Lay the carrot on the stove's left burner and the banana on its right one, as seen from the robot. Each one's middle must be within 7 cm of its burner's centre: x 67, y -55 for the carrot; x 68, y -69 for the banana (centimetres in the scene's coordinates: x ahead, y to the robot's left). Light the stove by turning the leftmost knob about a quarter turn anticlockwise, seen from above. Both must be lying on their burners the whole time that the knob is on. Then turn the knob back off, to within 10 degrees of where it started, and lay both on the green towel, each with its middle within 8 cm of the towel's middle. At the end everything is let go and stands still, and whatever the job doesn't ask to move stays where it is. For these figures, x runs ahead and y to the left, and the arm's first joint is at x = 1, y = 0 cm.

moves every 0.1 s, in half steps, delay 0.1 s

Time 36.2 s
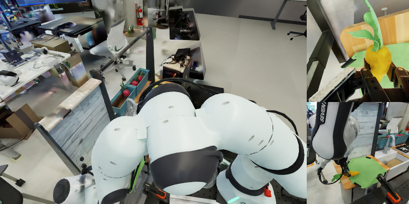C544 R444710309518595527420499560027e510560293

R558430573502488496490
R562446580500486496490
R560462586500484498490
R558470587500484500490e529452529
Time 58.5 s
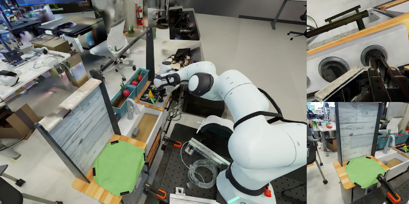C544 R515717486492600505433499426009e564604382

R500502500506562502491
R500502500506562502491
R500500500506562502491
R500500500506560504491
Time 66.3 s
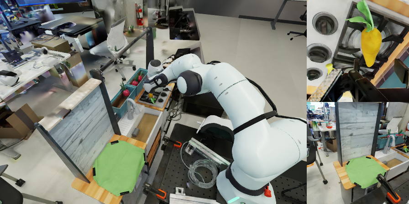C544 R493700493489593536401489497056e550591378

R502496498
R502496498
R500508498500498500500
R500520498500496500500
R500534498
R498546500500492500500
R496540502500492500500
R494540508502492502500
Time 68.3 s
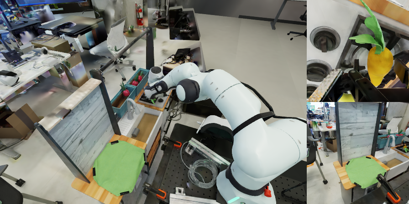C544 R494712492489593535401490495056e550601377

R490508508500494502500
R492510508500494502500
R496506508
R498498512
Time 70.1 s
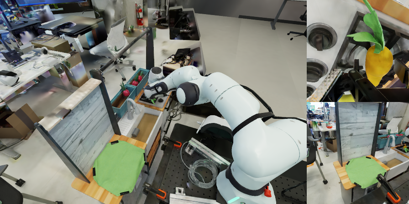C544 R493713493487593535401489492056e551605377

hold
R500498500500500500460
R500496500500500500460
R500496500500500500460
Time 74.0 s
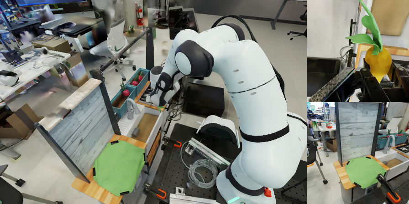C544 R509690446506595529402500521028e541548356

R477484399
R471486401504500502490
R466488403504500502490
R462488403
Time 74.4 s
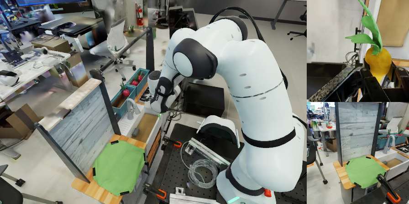C544 R509689431509595528403502525028e538542347

R454490405
R450490409504496504490
R446492411504494504490
R444492413504494504490
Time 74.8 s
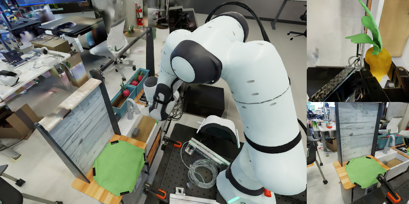C544 R505688417510595528404502527028e534539338

R440494416504494504490
R438496418504494506490
R434498418504492506490
R434500420504492504490
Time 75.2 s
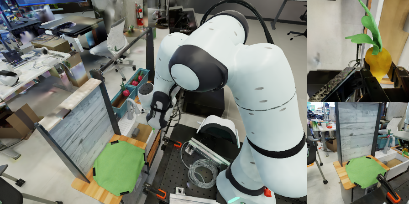C544 R499688403510595528404502527028e531537330

R430500422504492504490
R428502422504492504490
R426504424504492504490
R426506426504494504490
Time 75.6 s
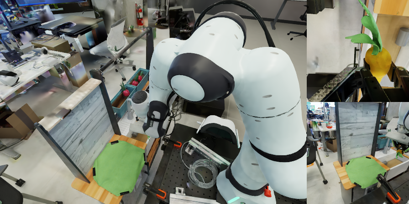C544 R492689391509595529404501526028e529536322

R424510428504494502490
R424514430504494500490
R420520432504494500490
R414524436504494500490
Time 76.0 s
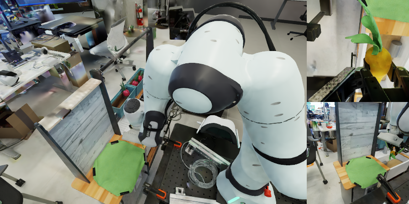C544 R484689379508595529403501525028e527536315

R408530440506494500490
R402534440504494500490e453546453
R400540439504494500490
R396542439504494500490
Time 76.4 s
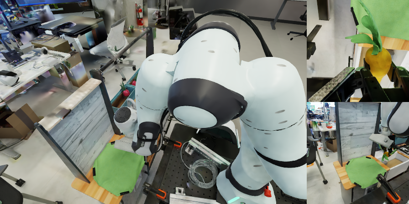C544 R476691370508595530403501524028e524538309

R398548439506494500490
R398552441506494500490
R405564444504494500490
R409576448504494500490
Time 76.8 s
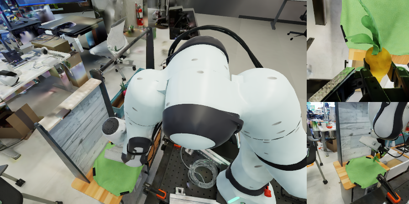C544 R466695361508594532403501523028e520543303

R419592458
R431598466
R443586475
R454582483
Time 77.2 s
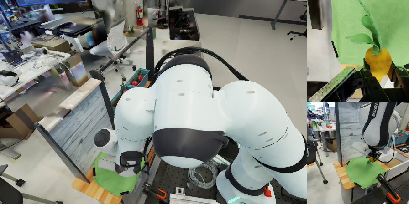C544 R459703355509594533403501522028e514551300

R458574485
R460568487
R462564485498496504490
R462556485498496506490
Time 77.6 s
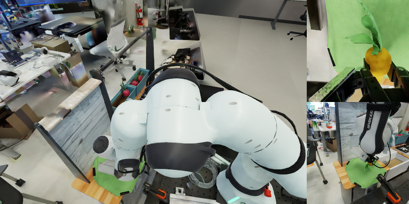C544 R458711355510593534403502522028e511558299

R464552485498496506490
R464550487498496506490
R466546485498496506490
R466546485496496508490
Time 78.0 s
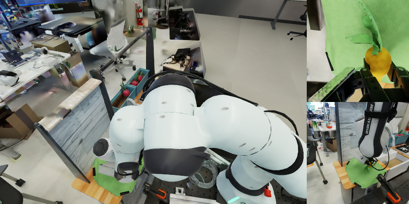C544 R457714355511593535403503523028e509562298

R466544485496496508490
R468542485496496508490
R468540485496496506490
R468538483496496506490
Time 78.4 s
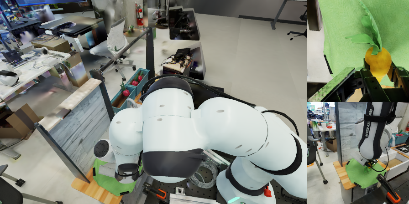C544 R457716355510593535403502523027e508564299

R468534483496496506490
R468532483496496506490
R468530483496496506490
R470530483496496506490
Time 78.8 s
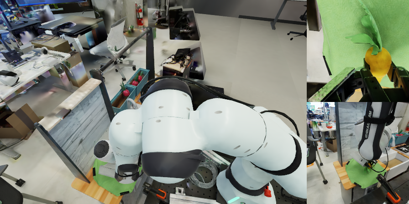C544 R457718355510593535403502522027e508565299

R474526487496496506490
R482520492
R490510498
R496502500
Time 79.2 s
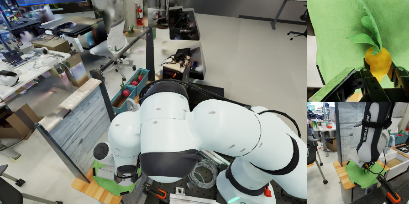C544 R453721353507594533402500521027e507567300

hold
R502494500
R504494500
R504496500
R504496500
R504496500
R504496500
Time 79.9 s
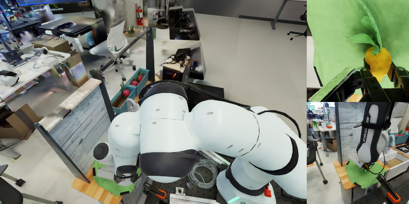C544 R453722353507594533402500521027e507568300

R504496500
R504494500
R504494500500502500532
R504496500500502500532
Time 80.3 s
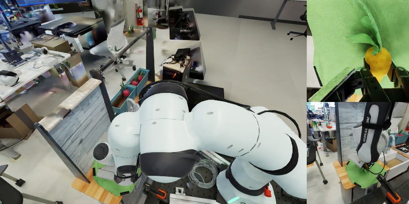C544 R453722353507594533402500520027e507568300

R504496500500502500532
R504496500500500500524
R502496500500500500515
R502496500500500500506
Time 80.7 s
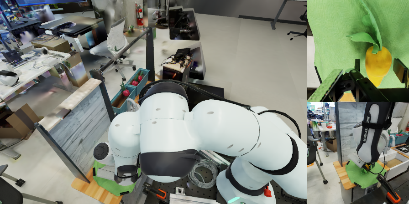C544 R453721353507594533402500521057e507568300

hold
hold
hold
hold
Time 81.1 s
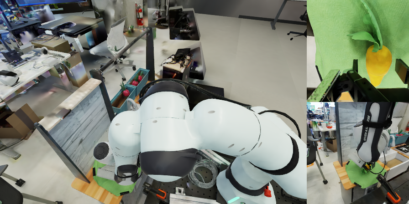C544 R453721353507594533402500521059e507567300

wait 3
R498496500
R498490500
R498476500
R500462500
R504438502
R508418502
R522408509
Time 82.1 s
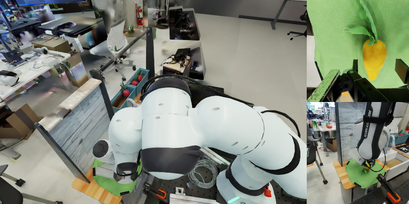C544 R452716354505594533402498521059e508564300

R534404515
R555416527498500494500
R567430538498500492500
R577452546496500492500
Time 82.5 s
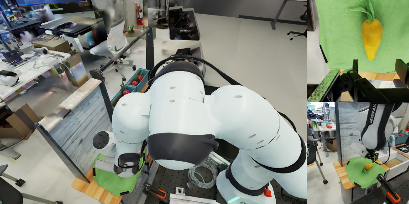C544 R455704357505594534403497523059e513554301

R579468552496498494500
R579480556496498496500
R576486560
R572488562
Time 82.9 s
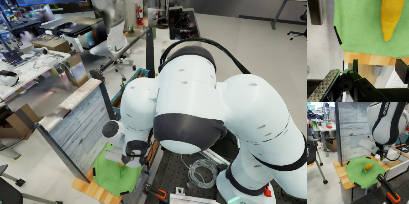C544 R466700365508594533403499524059e516548305

R568488562496496500500
R564488564
R562488566496498500500
R558488571
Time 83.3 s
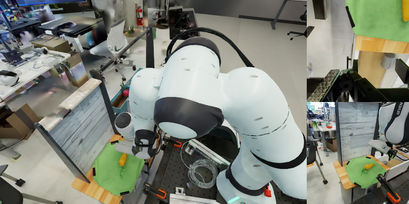C544 R477699375508594532403500525059e518546311

R556488573
R552488577
R550490579496496500500
R548490581
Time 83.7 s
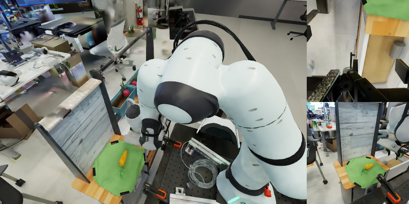C544 R486698386508595531403500526059e521544319

R546492583
R542494581
R536496581
R532496583
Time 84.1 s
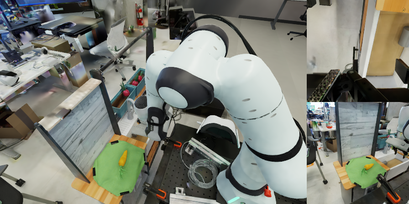C544 R495698398509595531404500526059e524544327

R528496587
R524498591
R524500593
R522502595
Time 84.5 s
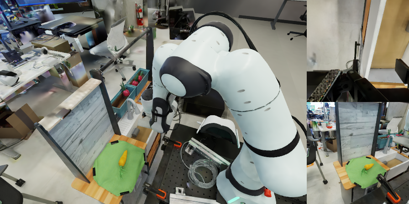C544 R502697409508595530404500526059e527544336

R523504597500494500500
R521508600502492500500
R519512602502490498500
R517516604504490498500
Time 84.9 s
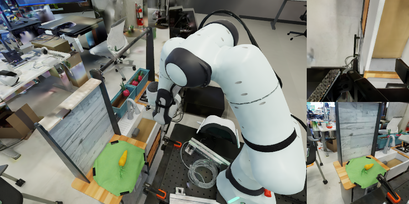C544 R507695422507595531403499526059e532545344

R515518606504488496500
R513518608506488496495
R511520608506486496495
R509520608508486498493
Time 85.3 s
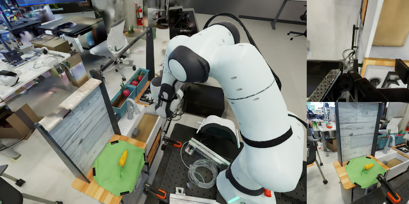C544 R511694435506594534403498522056e536548351

R507520608508484498500
R505520610510484498495
R501520612510482498500
R499520614512480498494
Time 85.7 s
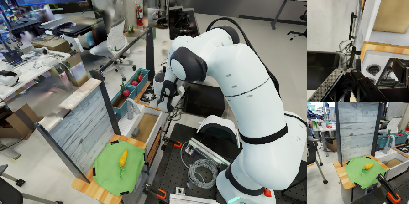C544 R514694449505592538402498517050e538552357

R495522614512478498500
R493522614514478498494
R491522614514478498500
R489522614516476498494
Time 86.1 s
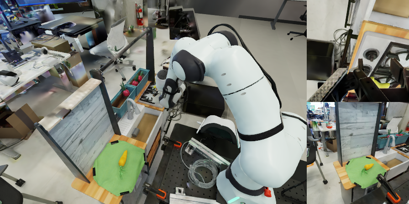C544 R515694463502590544400498509043e541558363

R489522614516476500500
R489524616516476500493
R489524616516476500500
R489524616516476498492
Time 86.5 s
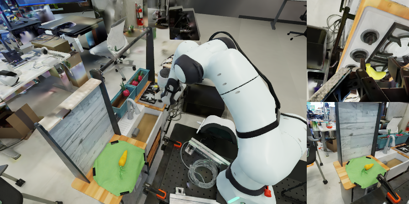C544 R516694477498587550400498500036e545565369

R487524616516476498500
R485528616516478498494
R485532616514480500500
R486532588510484500500
